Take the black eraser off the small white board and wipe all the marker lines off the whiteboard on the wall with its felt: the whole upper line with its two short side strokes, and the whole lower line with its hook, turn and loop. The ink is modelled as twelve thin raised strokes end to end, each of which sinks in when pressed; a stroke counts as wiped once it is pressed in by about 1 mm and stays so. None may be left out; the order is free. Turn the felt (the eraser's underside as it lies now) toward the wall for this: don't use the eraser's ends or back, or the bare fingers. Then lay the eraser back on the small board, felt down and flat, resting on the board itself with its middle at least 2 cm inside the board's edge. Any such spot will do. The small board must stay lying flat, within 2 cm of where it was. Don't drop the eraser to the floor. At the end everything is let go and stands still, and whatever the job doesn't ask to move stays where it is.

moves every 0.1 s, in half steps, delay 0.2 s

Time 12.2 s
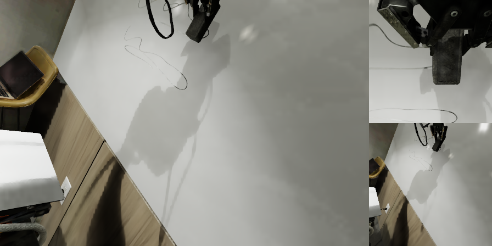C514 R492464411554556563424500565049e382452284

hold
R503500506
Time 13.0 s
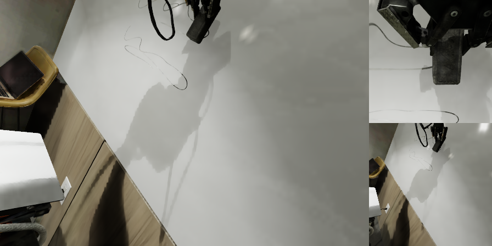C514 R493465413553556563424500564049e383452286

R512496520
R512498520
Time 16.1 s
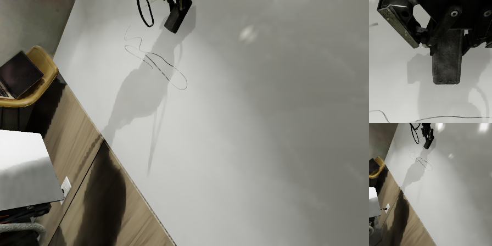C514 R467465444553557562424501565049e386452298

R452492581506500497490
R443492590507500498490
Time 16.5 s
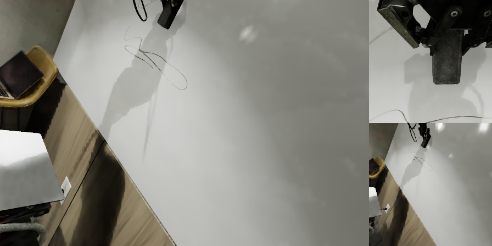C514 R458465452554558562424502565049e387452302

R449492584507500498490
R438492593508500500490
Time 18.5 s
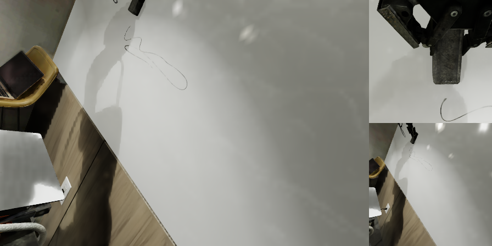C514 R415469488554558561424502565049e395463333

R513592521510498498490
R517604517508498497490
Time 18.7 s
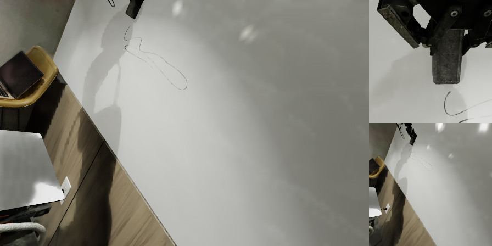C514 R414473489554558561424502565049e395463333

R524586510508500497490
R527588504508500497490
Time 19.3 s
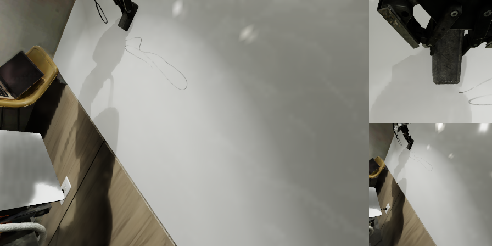C514 R411491491553558562424501565049e396463333

R558576469508500497490
R567576459507500498490
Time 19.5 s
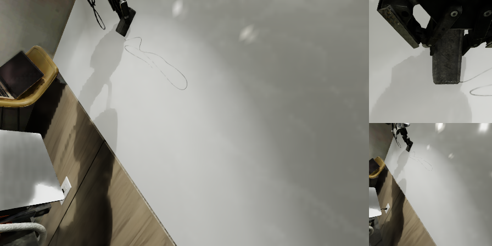C514 R412497491553558561424502565049e396463333

R585558444506500497490
R601538431506500497490
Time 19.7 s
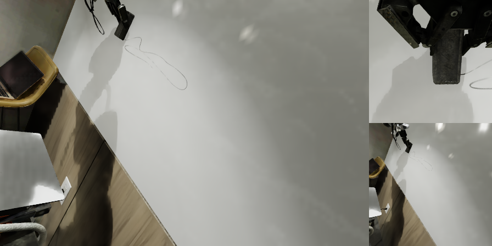C514 R413501490553558562424501565049e396462332

R609518419506502497490
R602508426504504496490
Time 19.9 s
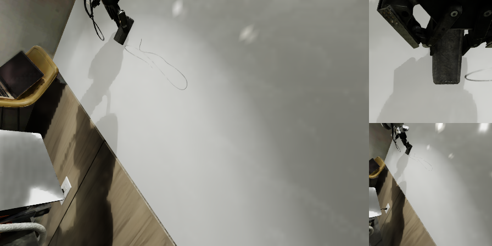C514 R416506488552558563423500564049e397461330

R608502421504504496490
R609498416504504496490
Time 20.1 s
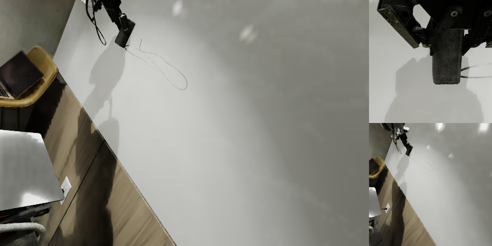C514 R420507484552558563422500563049e397460326

R613496412504504496490
R601494422
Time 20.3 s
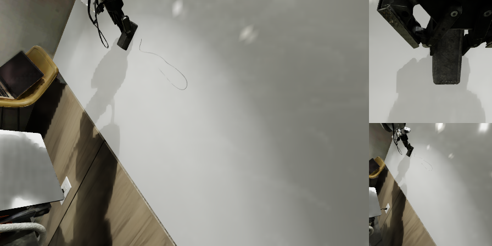C514 R423508482552557563423500563049e396458324

R602494421
R603496419
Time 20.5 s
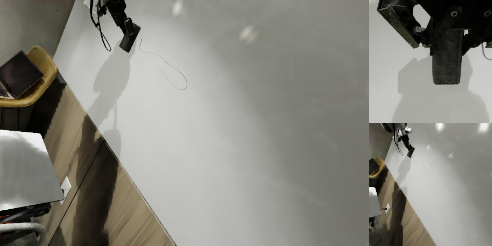C514 R428508478552557564423500564049e396457320

R608496415
R595496425
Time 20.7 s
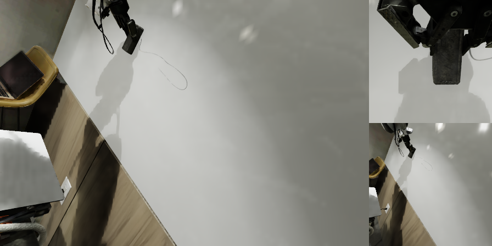C514 R434508473553556563423500564049e395456317

R598494422
R599494421
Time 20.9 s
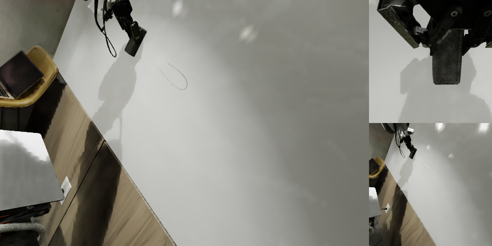C514 R439508468553556563423500564049e394455314

R605496415
R591496426
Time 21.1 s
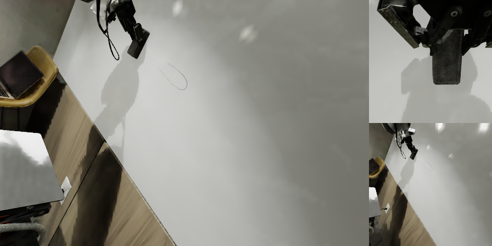C514 R443508465553556563423500564049e394454311

R594496424
R594494421
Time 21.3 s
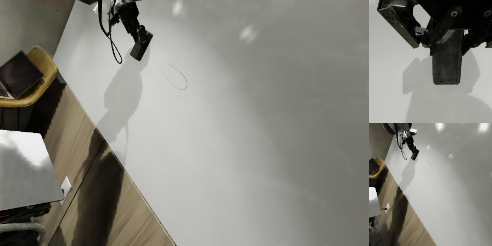C514 R448508460553556563423500564049e393453309

R599494415
R585494427
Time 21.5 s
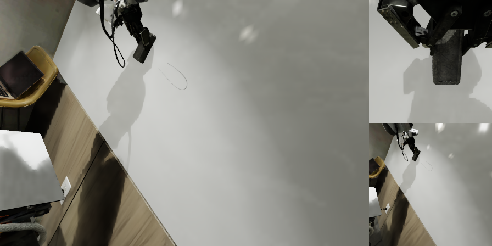C514 R453508457553556563423500564049e393453307

R587494425
R588494424
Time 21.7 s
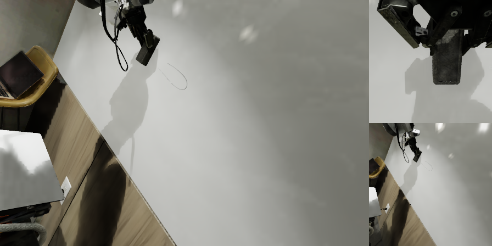C514 R458508452553556563423500564049e392453305

R593496418
R580494429
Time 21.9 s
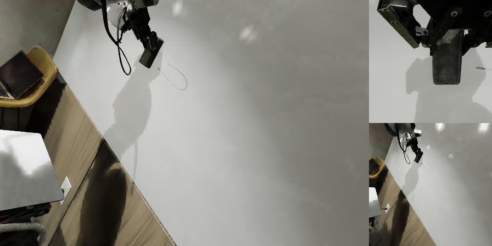C514 R463508448554556563424501564049e392452303

R581496428
R581494428
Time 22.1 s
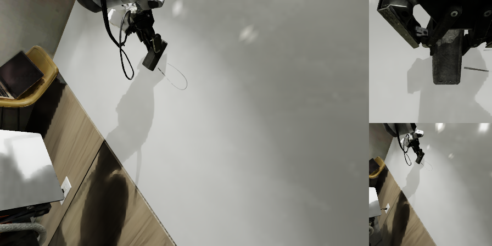C514 R468508444554556563424501564049e392452301

R586496422
R571494435
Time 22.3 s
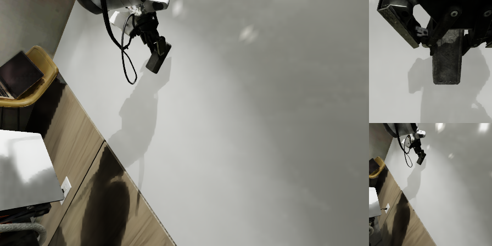C514 R472508440554557563424501565049e392452300

R570494434
R570494434
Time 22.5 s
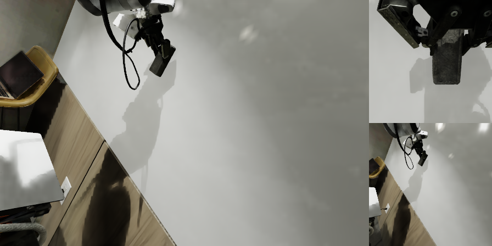C514 R478508435554557562424501565049e392452298

R577494429
R561494442
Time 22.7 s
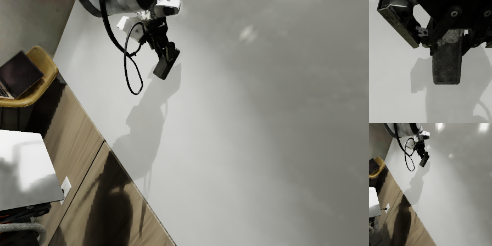C514 R483508431554557562424502565049e392452297

R563494441
R561494442506498500490
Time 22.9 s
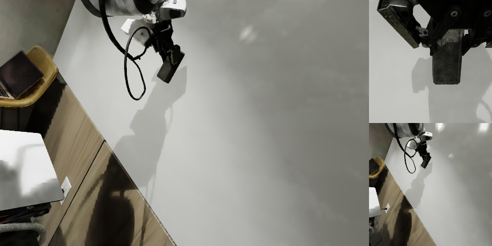C514 R488508427554557562424502565049e393452296

R561492442506498500490
R557492447507500498490
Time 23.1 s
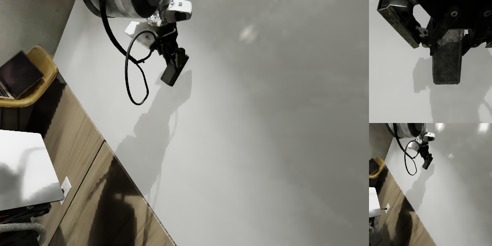C514 R492508423554557562424502565049e395452294

R540492464506500497490
R533492471507500496490
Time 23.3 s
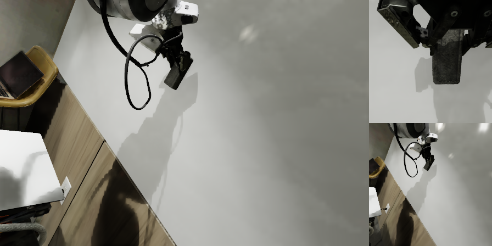C514 R497508419553558562424501565049e396452293

R528492477507500496490
R528492477507500496490
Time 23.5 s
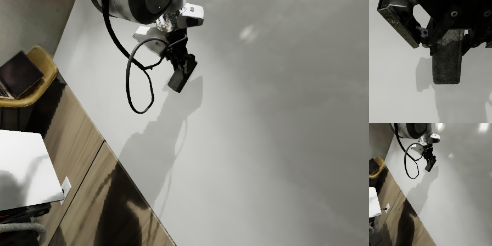C514 R500508416553558561424501565049e397452291

R529490475507500496490
R528490477507500496490
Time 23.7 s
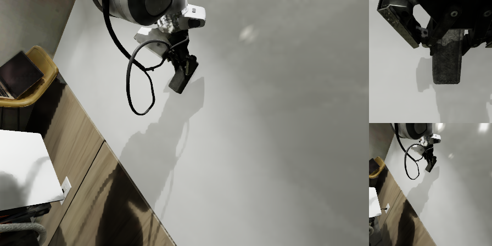C514 R502509415553558562424501565049e398452291

R525488480507500496490
R524488481507500496490
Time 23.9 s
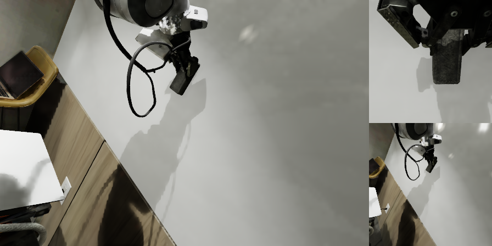C514 R503509414553558562424501564049e399452290

R522488483507500496490
R521486487507500496490
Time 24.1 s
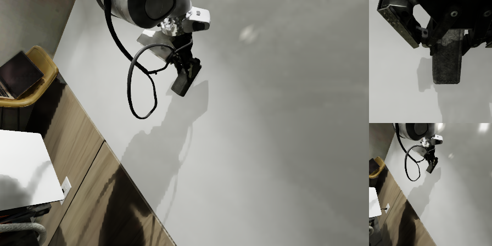C514 R505509413553558562423501564049e399452290

R514486491507500496490
R511486497507502496490
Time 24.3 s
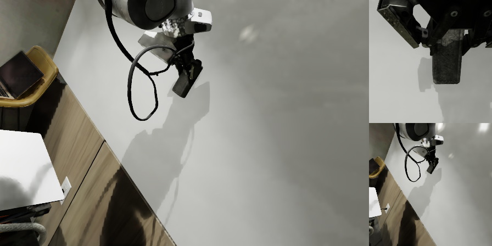C514 R506510412553558562423501564049e400453289

R508486500507502496490
R509486503507500496490
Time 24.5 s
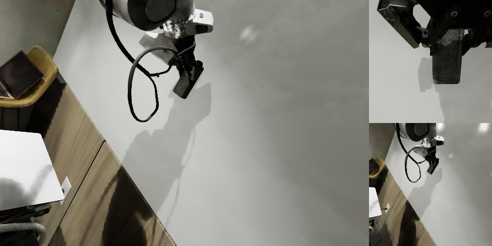C514 R507510411552559562423501564049e401453289

R500500500500500500490
hold
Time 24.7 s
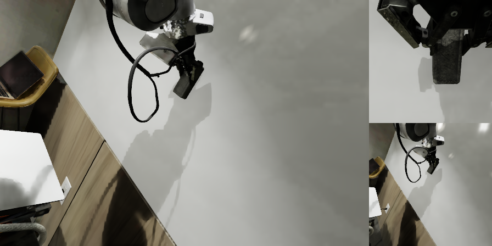C514 R507510411552558562423500564049e401453289

hold
hold
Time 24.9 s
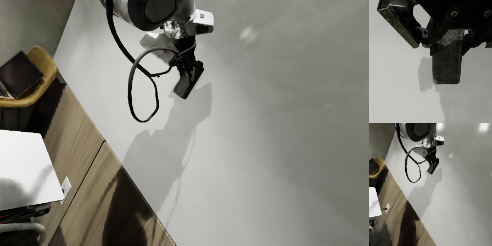C514 R507510411552558562423500564049e401453289

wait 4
R481502479
R464506460
R443516441494500506490
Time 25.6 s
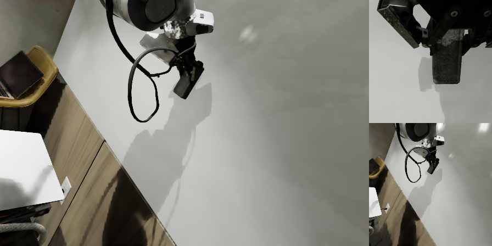C514 R507510411552559562423501564049e401453289

R422524428490500513490
R411526419486500517490
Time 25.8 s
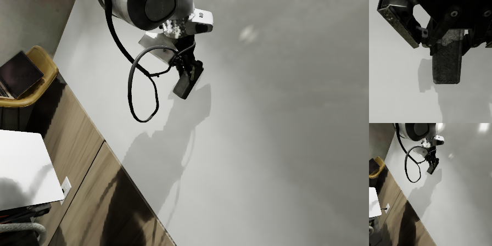C514 R506511409553559561424502564049e399453288

R405528419482500521490
R404534421479502524490
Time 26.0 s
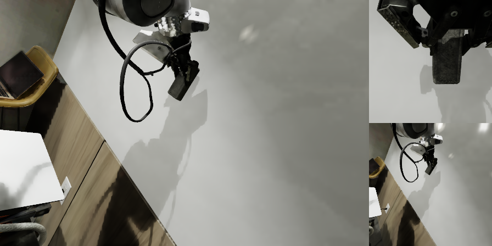C514 R503513406551563558424502564049e397453285

R407536426479502524490
R410544432478502523490
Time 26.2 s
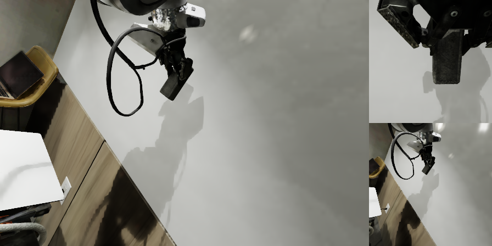C514 R497516401547569554423502564049e394453280

R413550435476502524490
R418552438476502522490
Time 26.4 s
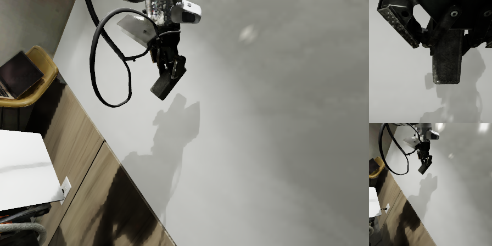C514 R491518396543576549423501564049e391454276

R421554440475504523490
R421558443475504523490
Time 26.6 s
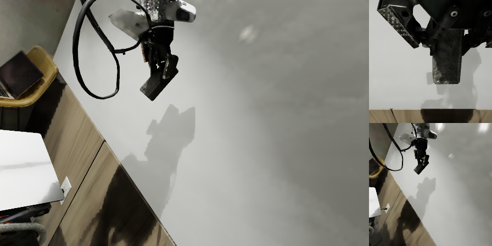C514 R486522392538582544423501564049e389454273

R424558446478504523490
R424560449478504523490
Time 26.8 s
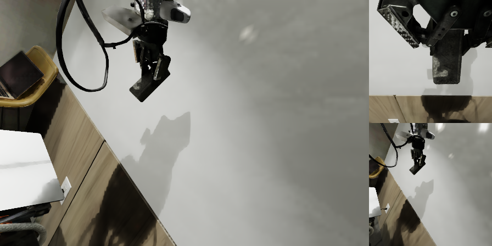C514 R481527388533587537423502564049e388455271

R423564450476504524490
R424562455478504526490
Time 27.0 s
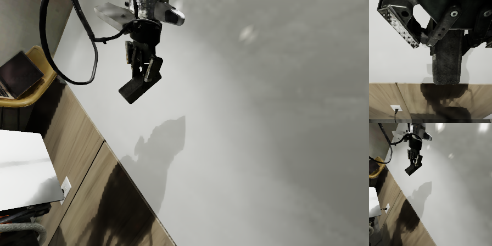C514 R476531385528591530423502564049e388455271

R424564460478504526490
R424568463478506526490
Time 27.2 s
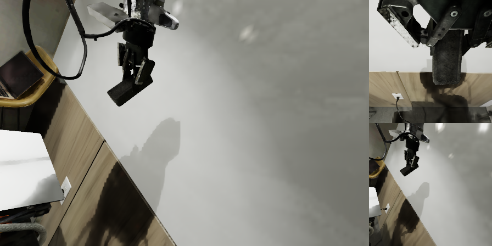C514 R472536381523595523423503564049e387455271

R429570467476504524490
R430576471475504526490
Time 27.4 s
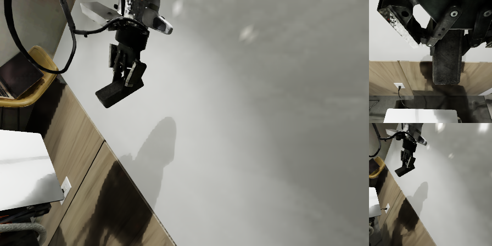C514 R467540378517597516423503564049e387455271

R430578474475504526490
R433578477475506526490
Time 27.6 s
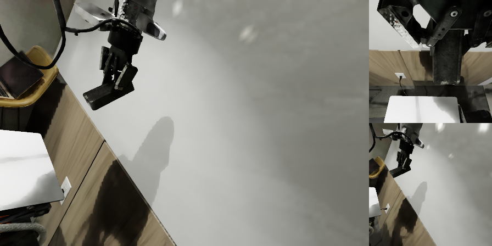C514 R462545374511599509423503564049e388454272

R435580478475506526490
R435582478472506526490
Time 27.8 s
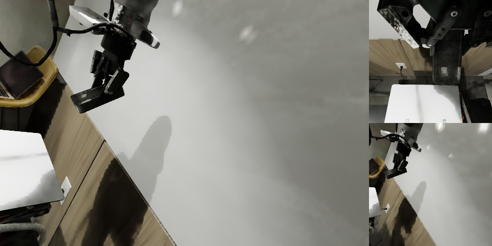C514 R458551372505600502423502564049e389454275

R439580480474506524490
R440582481474504524490
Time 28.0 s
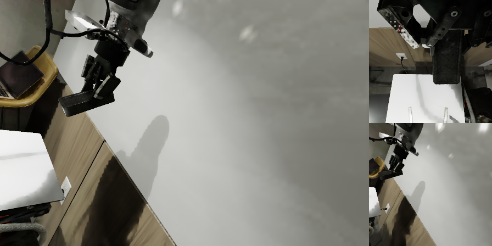C514 R454556370498600495424502565049e390453279

R445582482472504526490
R447580482472504526490
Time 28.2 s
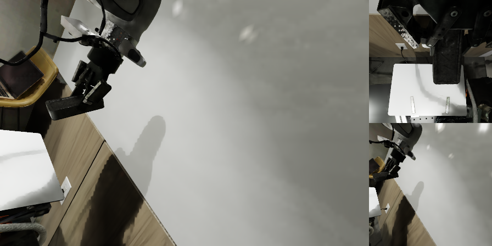C514 R449563367492599487424502565049e392452283

R452582487472504526490
R456584488472502526490
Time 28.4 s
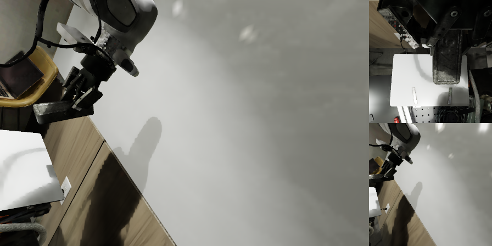C514 R445569365486597480424502565049e394452288

R460584489472502526490
R464586491472502526490
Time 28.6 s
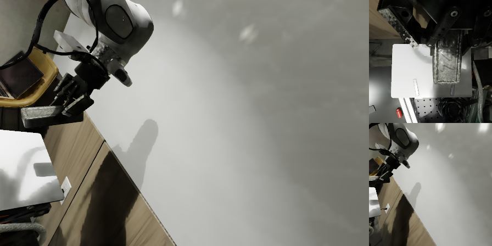C514 R442575363479594473425502566049e396452295

R466590492471502525490
R470588493471502525490
